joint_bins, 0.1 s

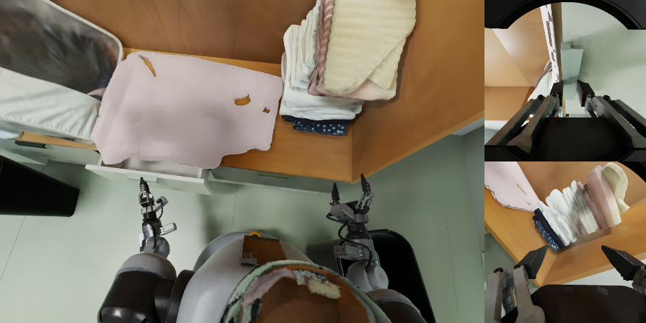R joints -120 70 40 130 -40 8 9, 343 -260 506, 99 12 -11, 16 -52 84, 98. L joints 96 -69 -31 -73 55 9 -52, 297 496 262, 91 42 0, 0 0 -100, 26. Camera 111 51 1280, 30 4 -95, 13 -99 0

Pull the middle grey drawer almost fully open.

131 128 126 125 120 129 133 255 133 127 127 128 128 126 123 0
